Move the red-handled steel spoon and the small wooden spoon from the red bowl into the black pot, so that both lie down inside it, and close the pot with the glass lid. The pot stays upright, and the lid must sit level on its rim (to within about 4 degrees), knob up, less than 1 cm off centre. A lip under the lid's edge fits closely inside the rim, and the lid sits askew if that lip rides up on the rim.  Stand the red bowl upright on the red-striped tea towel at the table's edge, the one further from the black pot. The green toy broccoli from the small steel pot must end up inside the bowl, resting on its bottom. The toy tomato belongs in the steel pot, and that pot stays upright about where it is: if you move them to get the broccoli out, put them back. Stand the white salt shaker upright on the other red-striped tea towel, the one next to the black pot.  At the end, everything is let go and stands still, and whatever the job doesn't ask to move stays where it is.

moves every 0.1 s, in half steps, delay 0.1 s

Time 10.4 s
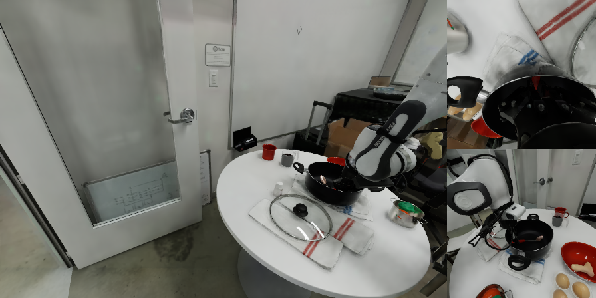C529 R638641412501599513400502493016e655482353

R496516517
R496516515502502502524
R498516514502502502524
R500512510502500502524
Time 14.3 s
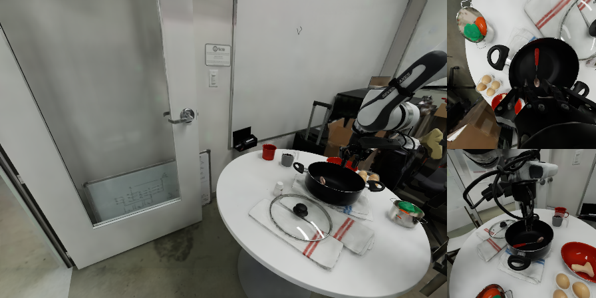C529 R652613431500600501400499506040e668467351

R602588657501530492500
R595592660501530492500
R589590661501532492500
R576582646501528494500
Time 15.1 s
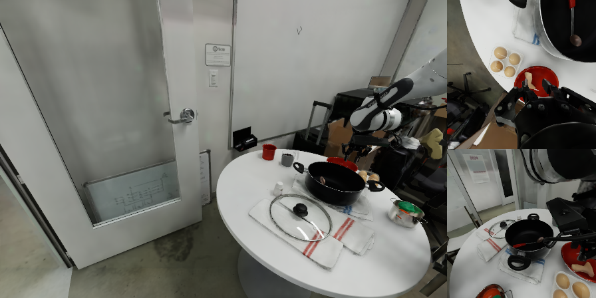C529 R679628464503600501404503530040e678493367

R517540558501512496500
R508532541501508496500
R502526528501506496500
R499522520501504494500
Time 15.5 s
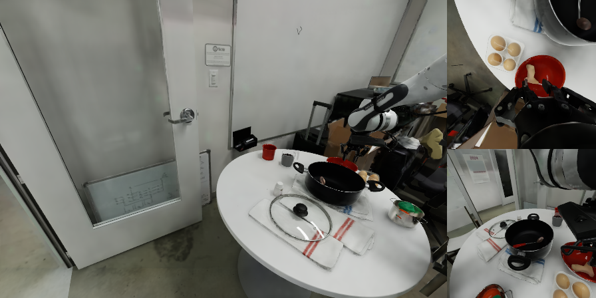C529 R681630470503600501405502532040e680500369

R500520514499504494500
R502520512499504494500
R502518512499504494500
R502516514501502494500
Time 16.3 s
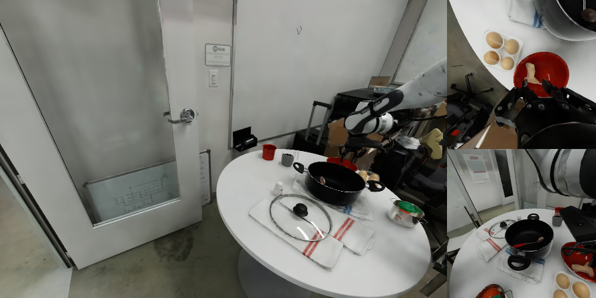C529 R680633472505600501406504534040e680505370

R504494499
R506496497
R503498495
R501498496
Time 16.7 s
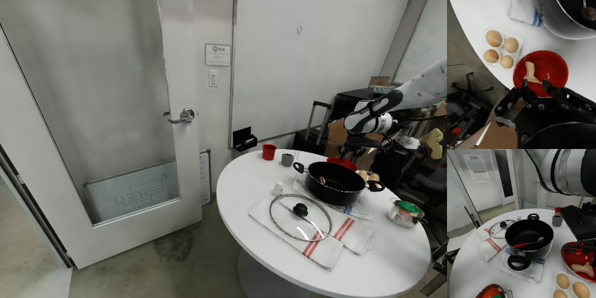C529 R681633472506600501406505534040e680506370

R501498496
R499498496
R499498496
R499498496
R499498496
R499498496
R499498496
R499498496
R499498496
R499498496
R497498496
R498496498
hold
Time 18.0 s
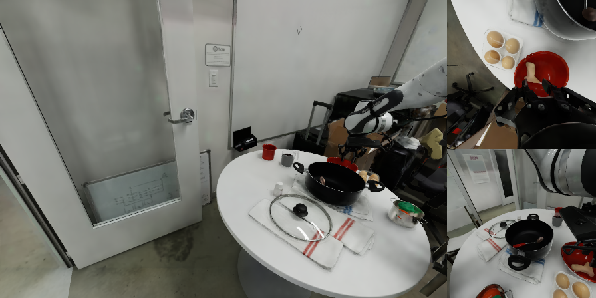C529 R681633472506600501406505534040e680505370

hold
hold
hold
hold
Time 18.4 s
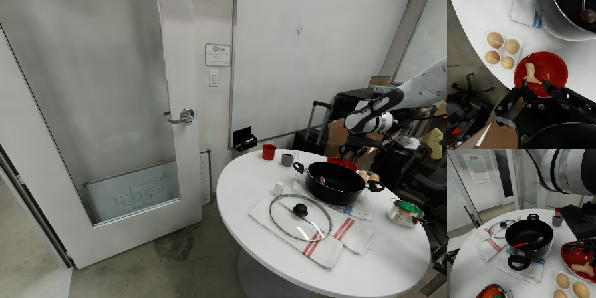C529 R681633471505600500406505534040e680505370

hold
R500520498500502502500
R499540494
R499552494502504500500
R502558498
R501558504
R500556510506502499500
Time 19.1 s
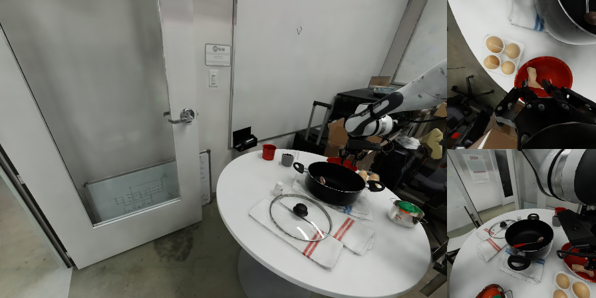C529 R681638468505600498406505535040e680507370

R498550514506502499500
R497548521506502501500
R498542525508502501500
R498540527508502501500
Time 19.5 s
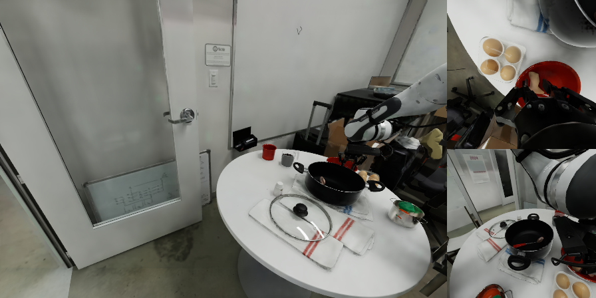C529 R681643467505600498407506535040e680510370

R498536527508502501500
R498532527508502501500
R498526525508502501500
R497522523506500501500
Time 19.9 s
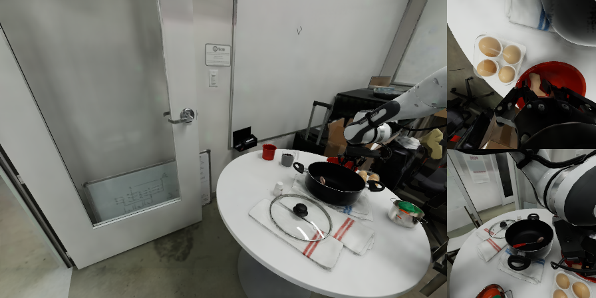C529 R681645467505600498407505536040e681513370

R497518521506500501500
R497518521506500501500
R497516521506500501500
R497516521506500499500
R497518521506500499500
R497520519506500499500
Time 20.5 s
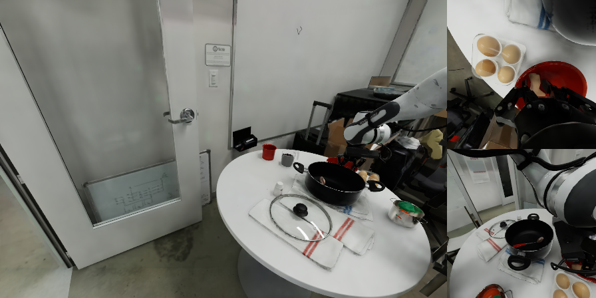C529 R681646467505600499407505535040e681514370

R498516516506502499460
R500508512504502499460
R500502510502502500462
R501498508502500500468
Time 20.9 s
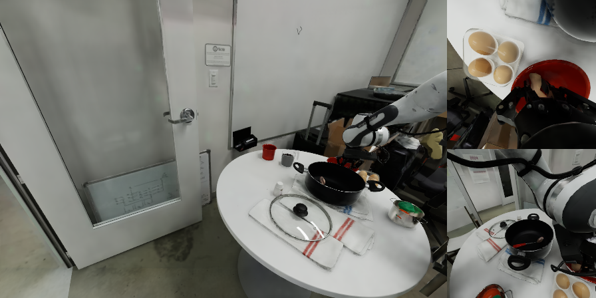C529 R681649469505600500407505536032e681517370

R501498506502500500468
R501498504500500500468
hold
hold
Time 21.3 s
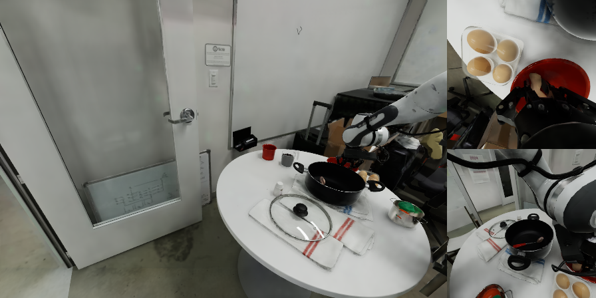C529 R681648469505600501407504536032e681517370

hold
hold
hold
hold
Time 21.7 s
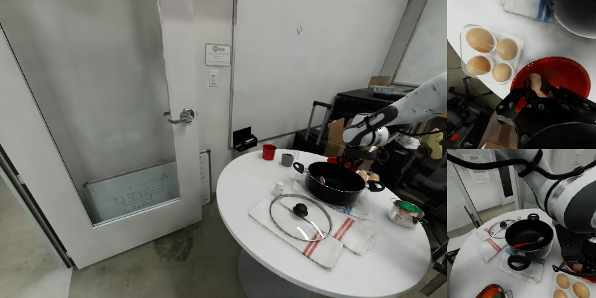C529 R681648470505600501407504536032e681517370

hold
hold
hold
hold
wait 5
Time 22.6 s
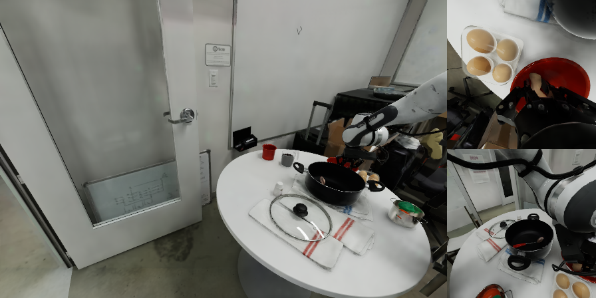C529 R681648469505600501407505536032e681516370

hold
R500480500
R500458500
R497424494500494500490
R494394487498490498490
R487358470495484497490
R483330454493478495490
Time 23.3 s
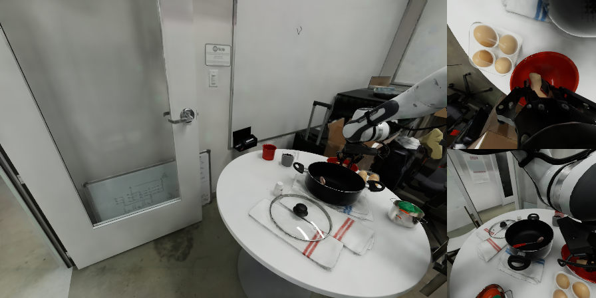C529 R680638473506600503405504532032e679509369

R462328421493472495490
R443336389491468493490
R419382350491466491490
R403422326491466491490
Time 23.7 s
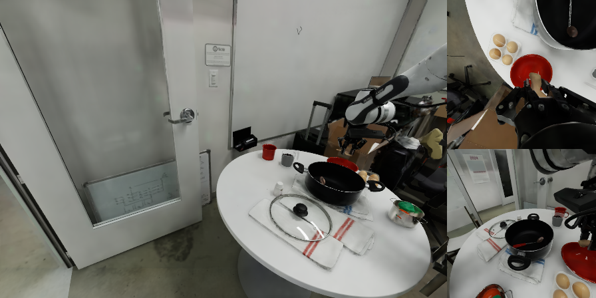C529 R669614464508600501402507517032e672487363

R395460313493468491490
R396480317497468492490
R406504332499468492490
R417518349501470492490
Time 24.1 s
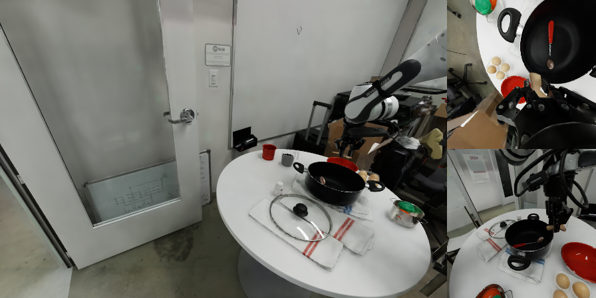C529 R653612444511599498401511503032e664475355

R445550387503480495490
R468576424504488497490
R494598460506496499490
R508616487506498501490
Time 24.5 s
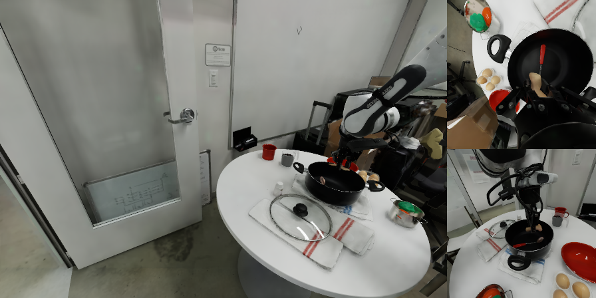C529 R646621430513599498401513494032e658475351

R508616499506500501490
R501610506505500503490
R492588511505500503490
R486570512505500505490
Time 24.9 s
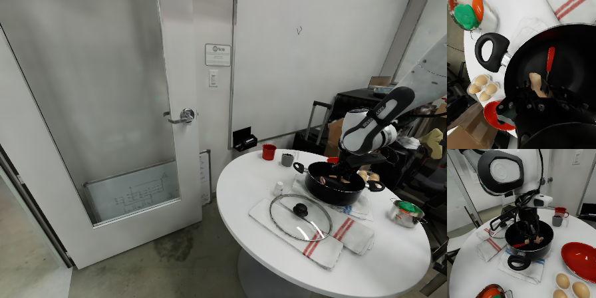C529 R650637428515599498401515493032e657484354

R481556511507502505490
R481546509507502507490
R481540507505502507490
R482536505505502507490
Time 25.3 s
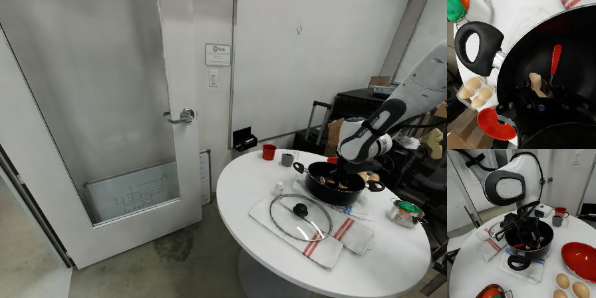C529 R650643428516599498402516492032e656491356

R482528505505502507490
R482524505505502505490
R482516505505502505490
R482512505505502505490
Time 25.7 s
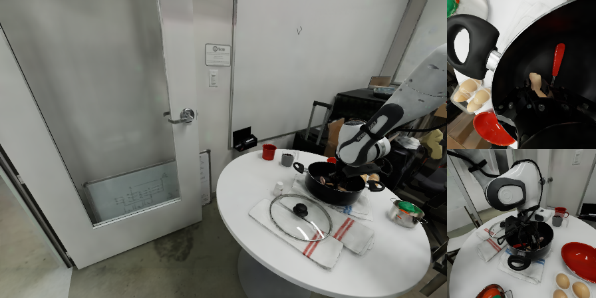C529 R650646429516599499402515492032e656493357

R482508503505504505490
R482506503505504505490
R484506500505504505514
R484506500505502505508
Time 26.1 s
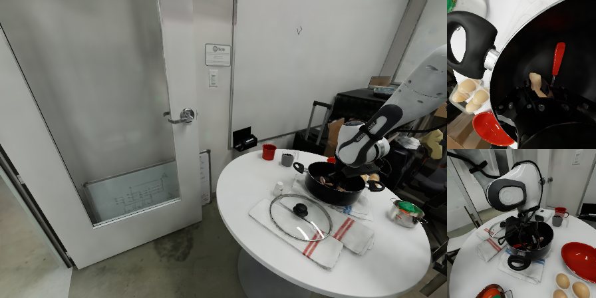C529 R649647429515599499401515493032e656494357

R486506500503502506508
R494506499
hold
hold
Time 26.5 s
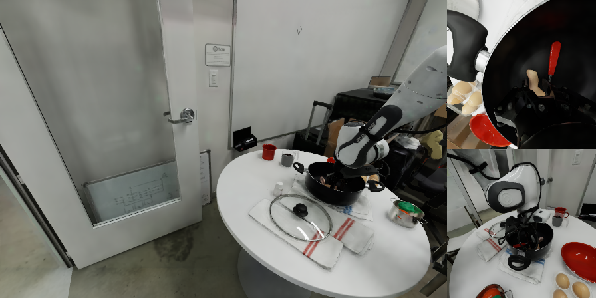C529 R647648429513599500401513494040e657494358

hold
hold
hold
hold
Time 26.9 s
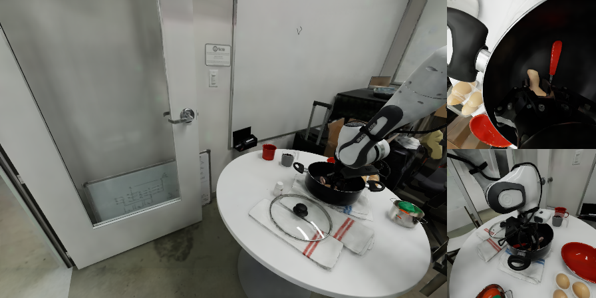C529 R647648429513599500401513494040e657494358

hold
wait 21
R494472499
R488448498
R477404495
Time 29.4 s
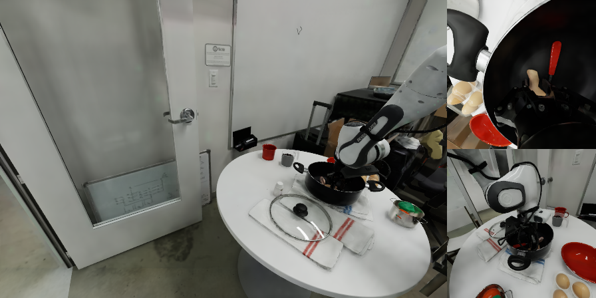C529 R647646429512599501401512494040e657491357

R470370490
R461348480
R455338468
R433360447494480501530
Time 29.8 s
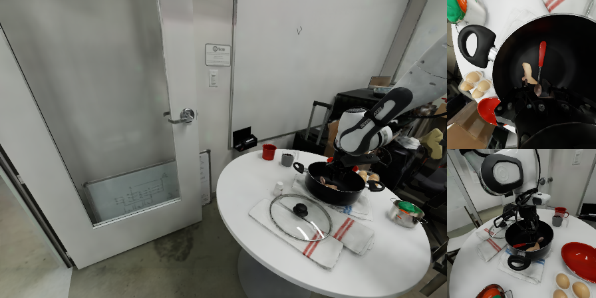C529 R640627430512599502401512494040e656480351

R417386430492460501530
R391432405492436503528
R373466392491420505518
R359496384491410505509
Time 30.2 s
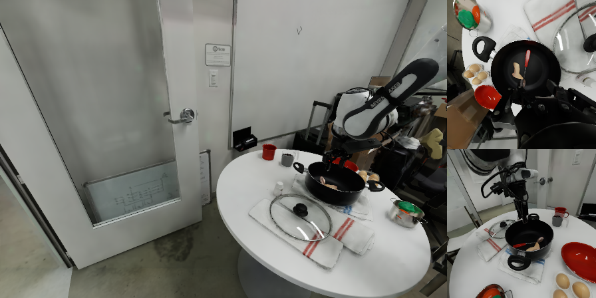C529 R624613419510599502405511470070e655468343

R356512388491406507500
R357530398493404509500
R361542408494406511500
R377552423496414511500
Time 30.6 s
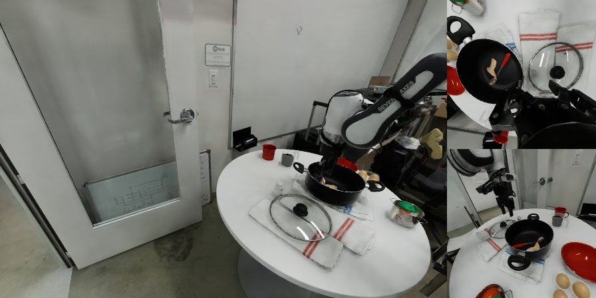C529 R603614400506600501428505430070e652466339

R390564440498424510500
R409564461497438509500
R420562478499448508500
R436550493499462506500
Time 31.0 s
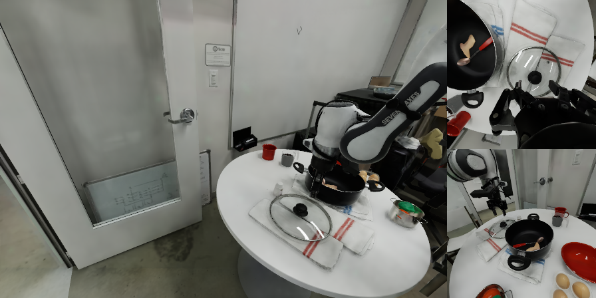C529 R590621387503600500455501411070e648470338

R448540504501472506500
R459530512501482506500
R468522519501488506500
R475518520501492506500
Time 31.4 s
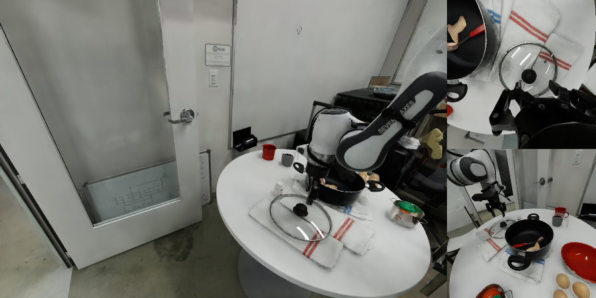C529 R587624385502600500464501407070e647473339

R477516520501494504500
R479516519501494504500
R479516519501496504500
R482514517
